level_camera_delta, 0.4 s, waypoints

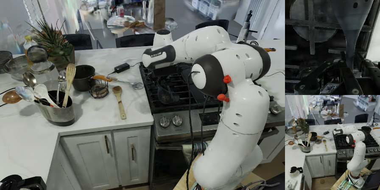R 92 670 904, -1 99 15, -98 2 -22, 20. Camera 756, 0 65 76, 100 0 0

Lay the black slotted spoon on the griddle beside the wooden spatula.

R659488544497506502480
